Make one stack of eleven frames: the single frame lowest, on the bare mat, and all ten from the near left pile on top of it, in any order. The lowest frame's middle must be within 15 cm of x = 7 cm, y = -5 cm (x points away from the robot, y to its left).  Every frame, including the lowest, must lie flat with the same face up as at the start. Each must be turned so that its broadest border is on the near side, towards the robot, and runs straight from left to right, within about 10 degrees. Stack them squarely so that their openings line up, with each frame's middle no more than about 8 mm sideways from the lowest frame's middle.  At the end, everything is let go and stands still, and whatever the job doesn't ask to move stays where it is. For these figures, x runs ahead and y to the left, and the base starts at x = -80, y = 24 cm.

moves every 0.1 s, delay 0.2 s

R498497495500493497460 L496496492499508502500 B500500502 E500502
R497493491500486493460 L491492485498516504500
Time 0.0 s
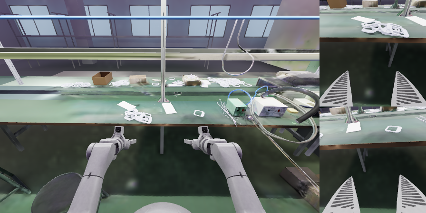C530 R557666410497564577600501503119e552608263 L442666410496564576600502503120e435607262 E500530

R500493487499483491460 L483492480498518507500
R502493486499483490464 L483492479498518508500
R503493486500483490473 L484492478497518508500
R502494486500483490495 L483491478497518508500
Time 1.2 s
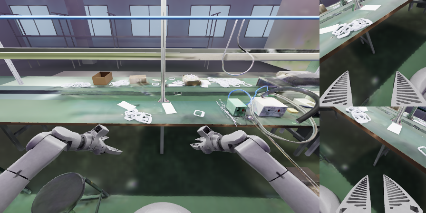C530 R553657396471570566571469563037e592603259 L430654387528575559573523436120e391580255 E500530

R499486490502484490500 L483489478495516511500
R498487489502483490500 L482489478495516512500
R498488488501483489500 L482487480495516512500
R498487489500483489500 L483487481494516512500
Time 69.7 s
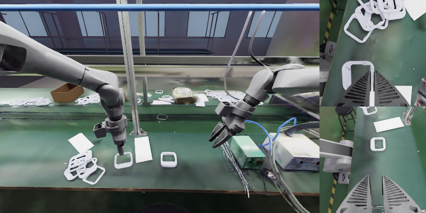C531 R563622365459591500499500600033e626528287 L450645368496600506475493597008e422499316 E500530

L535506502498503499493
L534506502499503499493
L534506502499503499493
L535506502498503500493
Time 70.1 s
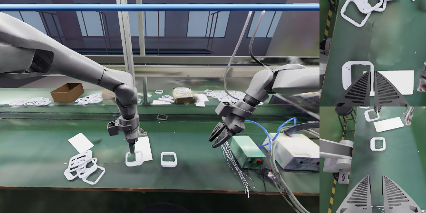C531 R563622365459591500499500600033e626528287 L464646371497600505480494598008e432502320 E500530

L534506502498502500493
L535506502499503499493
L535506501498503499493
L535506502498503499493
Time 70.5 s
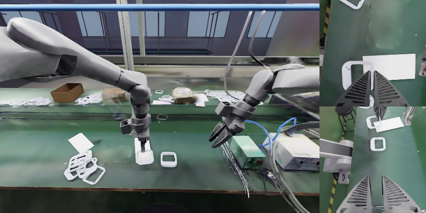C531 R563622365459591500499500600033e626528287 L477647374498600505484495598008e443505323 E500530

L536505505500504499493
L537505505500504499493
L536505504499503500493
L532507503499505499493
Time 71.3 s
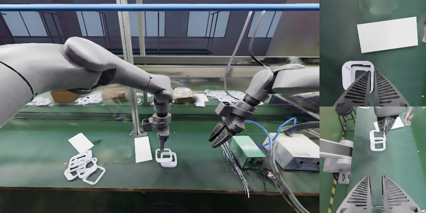C531 R563622365459591500499500600033e626528287 L503650379502600503494497600008e463513323 E500530

L506507499499502499493
L506509499
L506509498500502500493
L505508498
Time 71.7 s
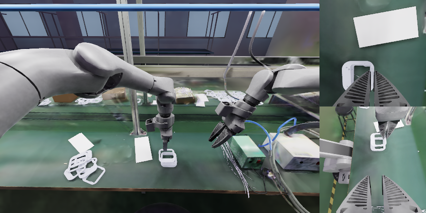C531 R563622365459591500499500600033e626528287 L507651380503600503497497600008e467515323 E500530

L504507499499502500493
L504506499
L505506498500501499493
L504507498
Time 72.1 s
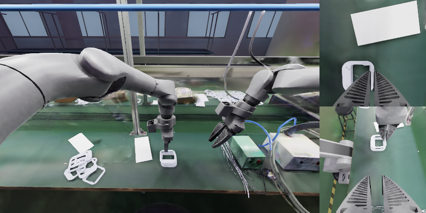C531 R563622365459591500499500600033e626528287 L508653380503600502500498600008e469518323 E500530

L503506498
L502504499
L502502499
L501502498
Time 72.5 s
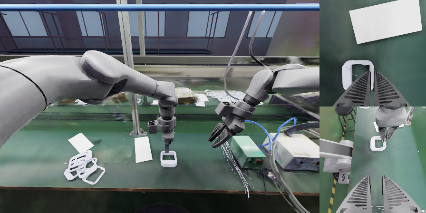C531 R563622365459591500499500600033e626528287 L509655380504600503500497600008e469519323 E500530

L501502498
L501502498
L501501498
hold
hold
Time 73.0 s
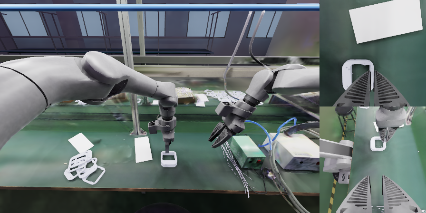C531 R563622365459591500499500600033e626528287 L510655380504600502500498600008e469519323 E500530

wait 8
L500500500500501500514
L500500500500501500513
L499500501500500500511
hold
hold
hold
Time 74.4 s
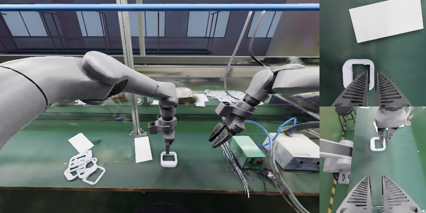C531 R563622365459591500499500600033e626528287 L510655380504600502501498600019e469519323 E500530

hold
L499490500500500500506
L498480500500500500506
L494478500
L491482499499498499500
L481487497499497499500
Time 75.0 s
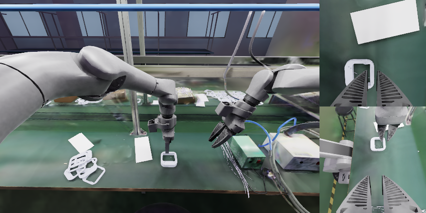C531 R563622365459591500499500600033e626528287 L509651380504600502502498600024e468516323 E500530

L471490496499497500500
L465494496499496500500
L463496496500496499500
L463498495500496499500
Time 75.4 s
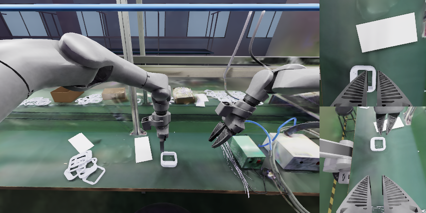C531 R563622365459591500499500600033e626528287 L501647378504600501499499600025e459510323 E500530

L465497494499496499500
L466497494499496499500
L466497495499496499500
L466498495499497499500
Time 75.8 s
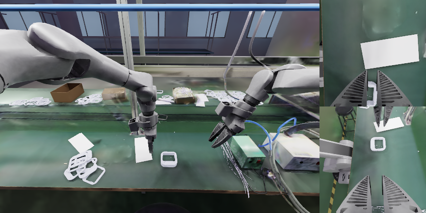C531 R563622365459591500499500600033e626528287 L486647376504600500494500600025e447506323 E500530

L466497496500497499500
L466497497500497499500
L466497497500497499500
L466497496500497499500
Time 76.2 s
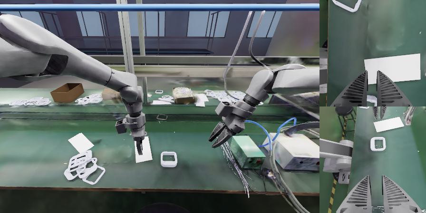C531 R563622365459591500499500600033e626528287 L471647373505600499490502599025e436504322 E500530

L467497495499497499500
L466497496499496499500
L466497496500496499500
L467497496500497499500
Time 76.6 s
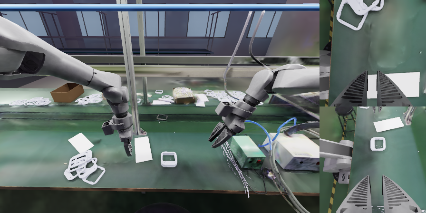C531 R563622365459591500499500600033e626528287 L457647370505600498486503599025e427502319 E500530

L467497495500497498500
L467497496500497498500
L467497496499497499500
L467497496499497499500
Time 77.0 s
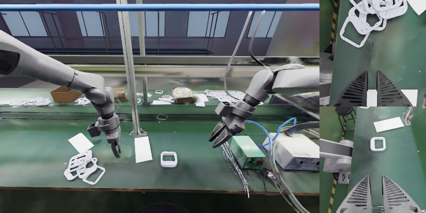C531 R563622365459591500499500600033e626528287 L442647368507600497481504598025e418501315 E500530

L466497497500497499500
L467497498500497499500
L467497498500496499500
L465497498500496499500
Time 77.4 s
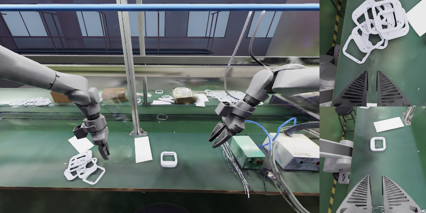C531 R563622365459591500499500600033e626528287 L428647365507600495478506597025e410501310 E500530

L466497497500497499500
L466497498500497499500
L466498498500497499500
L466498497500497500500
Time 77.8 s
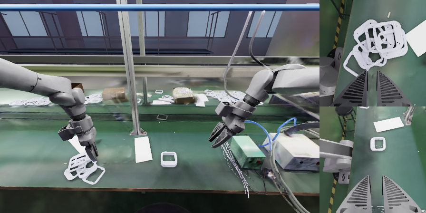C531 R563622365459591500499500600033e626528287 L414647362508600494474508596025e404502306 E500530

L481498499
L484499500500496499500
L481500499499495499500
L479502497499494499500
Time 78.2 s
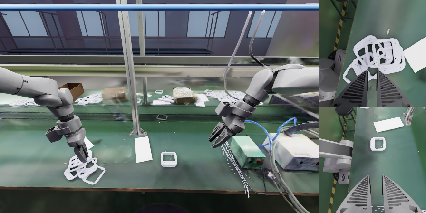C531 R563622365459591500499500600033e626528287 L402647361509599494471508595025e401503304 E500530

L484503497499495499500
L491502497499497499500
L495504498499497499500
L496506498499496499500
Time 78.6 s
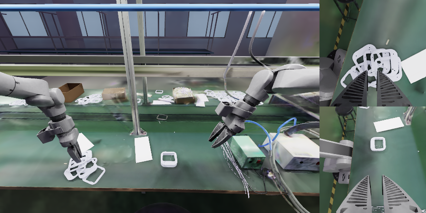C531 R563622365459591500499500600033e626528287 L395647360509599493465509593025e399505303 E500530

L497506499499496499500
L498505499499497499500
L498504499499497500500
L499504499499497500500
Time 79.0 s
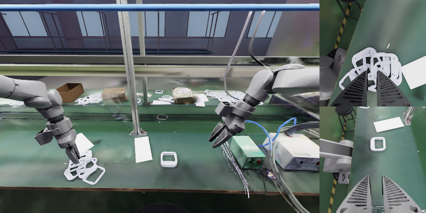C531 R563622365459591500499500600033e626528287 L392649359510599493461511591025e399507304 E500530

L498504499499497499500
L498504499499497499500
L500503500
hold
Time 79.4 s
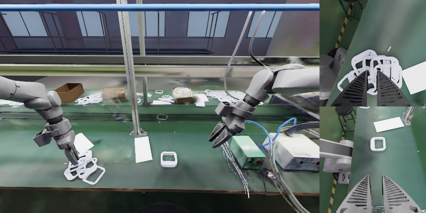C531 R563622365459591500499500600033e626528287 L391651359511599492458512590025e400509305 E500530

L503500500
L503499501
L503499501
L502500501
hold
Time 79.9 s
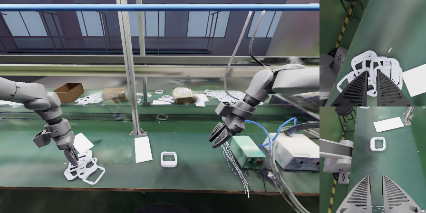C531 R563622365459591500499500600033e626528287 L390651359511599491457513589025e400509305 E500530

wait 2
L501502499
L501505499499500500500
L501506499
L500506498
L500505498
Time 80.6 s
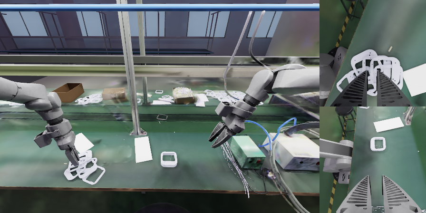C531 R563622365459591500499500600033e626528287 L391652359511599491457513589025e400510305 E500530

L500505500
L500504500
L500503500
L500502500
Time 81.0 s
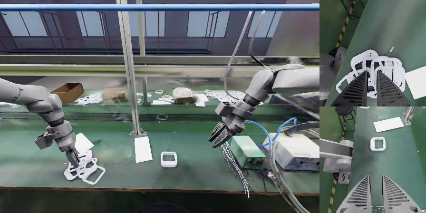C531 R563622365459591500499500600033e626528287 L391654358511599490457514589025e401511306 E500530

L500502500
L500501501500500500476
L500501501500500500476
L500501500500500500493
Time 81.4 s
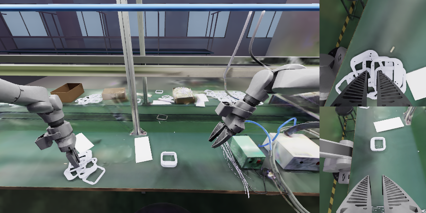C531 R563622365459591500499500600033e626528287 L391655358511599490457514589016e401512306 E500530

L500500499500500500493
L500500500500500500493
L500496500
L499492500
L499486500
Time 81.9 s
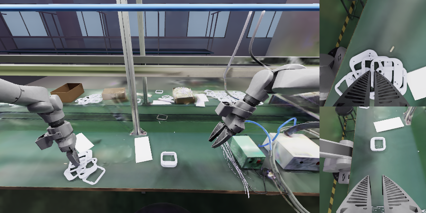C531 R563622365459591500499500600033e626528287 L392655358511599490457514589008e401511306 E500530

L498482500501499501493
L497479501505500505493
L497476503508500509493
L500482505506500505493
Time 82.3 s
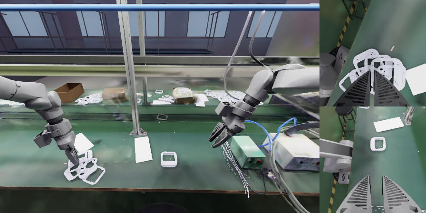C531 R563622365459591500499500600033e626528287 L392650357510599491456512589008e400508304 E500530

L499490505
L496498502
L498499501
L498499501
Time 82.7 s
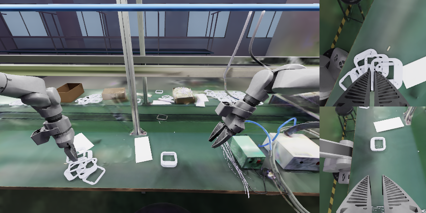C531 R563622365459591500499500600033e626528287 L392645358505600497456505590008e397501299 E500530

L497499501
L498499501
L499500500
hold
hold
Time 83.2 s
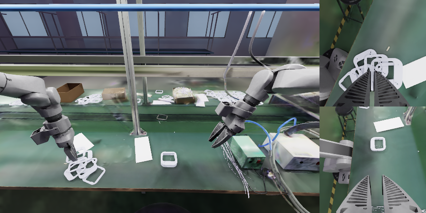C531 R563622365459591500499500600033e626528287 L392645358505600497456504590008e397501299 E500530

hold
L513500502499492501493
L527501505499485501493
L535504502499483501493
L535505499498482501493
L520505496498489500493
L520505497498489501493
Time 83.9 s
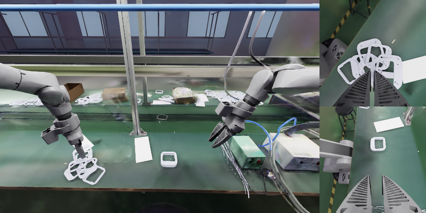C531 R563622365459591500499500600033e626528287 L402644362504600500438503579008e400501302 E500530

L532504501499484500493
L520505498498490500493
L518506497498489501493
L530503502499484501493
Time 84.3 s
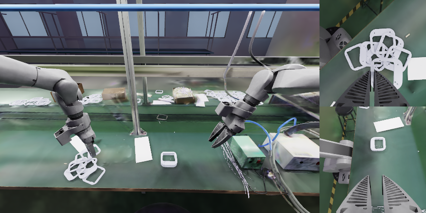C531 R563622365459591500499500600033e626528287 L412645363504600500425503566008e403502305 E500530

L520504498498490500493
L519506498498489500493
L531504503499483500493
L521504500499490501493
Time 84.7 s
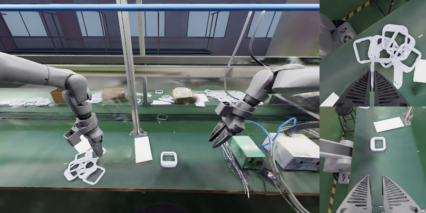C531 R563622365459591500499500600033e626528287 L421645365504600500415503552008e406504309 E500530

L520504500499490501493
L532503502499484500493
L523503505500490500493
L522503505500490500493
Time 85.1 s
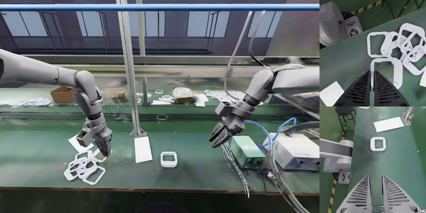C531 R563622365459591500499500600033e626528287 L431646365503600499406503534008e410506312 E500530

L532503505500484499493
L523502505500489500493
L522503505500489500493e514500507
L532503506500484500493
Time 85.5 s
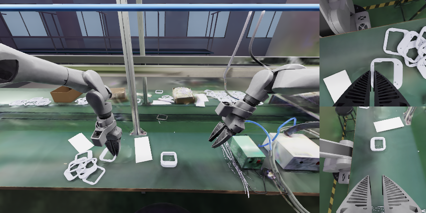C531 R563622365459591500499500600033e626528287 L441646367503600499401503517008e415507315 E500530

L523500507501489500493
L523501505500489500493
L532502505500484500493
L524502504500490500493
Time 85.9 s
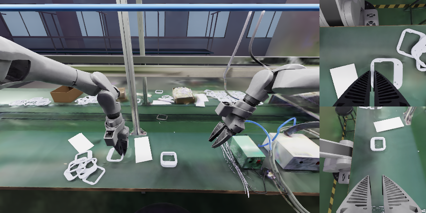C531 R563622365459591500499500600033e626528287 L450647369503600500400503499008e420507318 E500530

L524503503500489500493
L532503505500483500493
L524503503500489500493
L523503502500489500493
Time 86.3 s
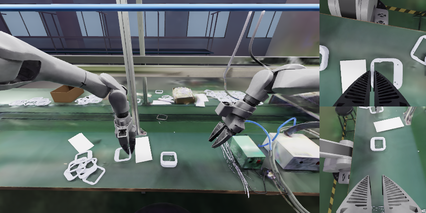C531 R563622365459591500499500600033e626528287 L460647371503600501402503480008e424507319 E500530

L532503503499484499493
L524503501499489500493e507508504
L523504502500489500493e508509504
L530506503500483500493
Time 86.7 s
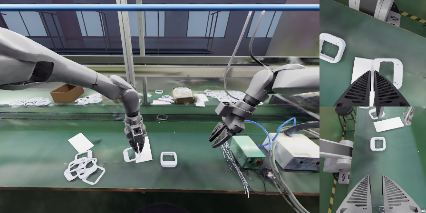C531 R563622365459591500499500600033e626528287 L471647373503600501407503463008e429508321 E500530

L522504500499489500493
L523504500499489500493
L531503504499483500493
L523504502500489500493
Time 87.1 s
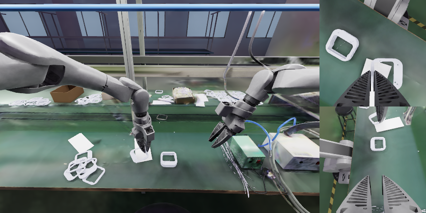C531 R563622365459591500499500600033e626528287 L480647375502600501415503447008e433510323 E500530

L522505501500489500493
L532503503499483499493
L523503501499489500493
L522505500499489501493
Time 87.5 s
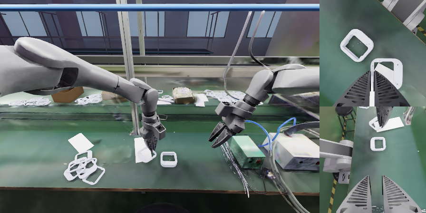C531 R563622365459591500499500600033e626528287 L491648377503600502427503432008e440512324 E500530

L528504502499484500493
L523504501500489500493
L518506499499488500493
L520506500499485499493
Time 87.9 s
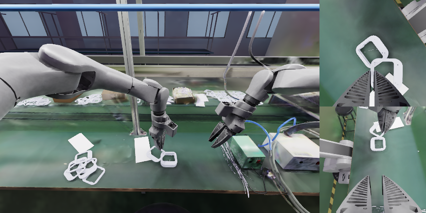C531 R563622365459591500499500600033e626528287 L500648379502600502440503420008e448515325 E500530

L515506499500488500493
L509505498500487500493
L507504499499483499493
L505504499499480499493
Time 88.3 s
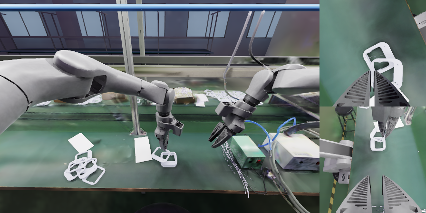C531 R563622365459591500499500600033e626528287 L506649379502600503455503411008e454518326 E500530

L505505498499480500493
L504506498499480500493
L504506498500481500493
L504508497500487500493
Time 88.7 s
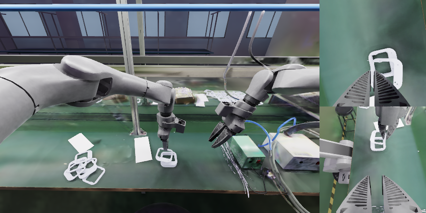C531 R563622365459591500499500600033e626528287 L508650380502600503480503402008e457520325 E500530

L504509497499494500493
L504508497499497500493
L505507497499497500493
L505507497499497499493
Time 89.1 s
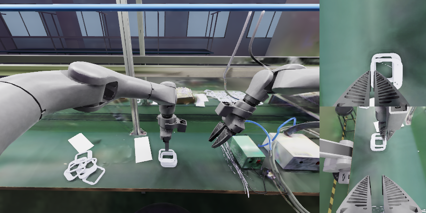C531 R563622365459591500499500600033e626528287 L509652380502600504495504400008e459523325 E500530

L505507497
L503507497499497500493
L503504497
L503503496
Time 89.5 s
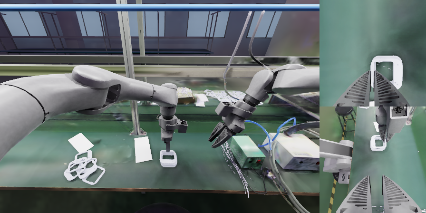C531 R563622365459591500499500600033e626528287 L511654380502600504498504400008e461525325 E500530

L502502497
L501502497
L501502497
L501502497
L501501498
